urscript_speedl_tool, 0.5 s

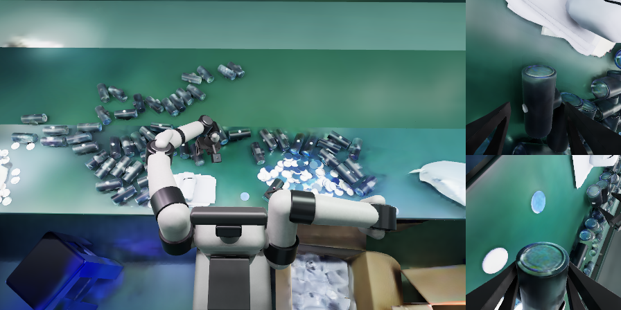R 157 1142 381, -64 61 47, -49 -79 37, 46. L -148 1156 606, -43 89 -17, -83 -46 -33, 57. Camera 1233, 0 89 46, 100 0 0

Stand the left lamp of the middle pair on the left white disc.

speedl(in_tool([0.004, -0.018, 0.013, 0.00, 0.00, 0.00]), a=5) # right
rq_move(156) # right
speedl(in_tool([-0.001, 0.000, 0.017, 0.00, 0.00, 0.00]), a=5) # left
rq_move(95) # left
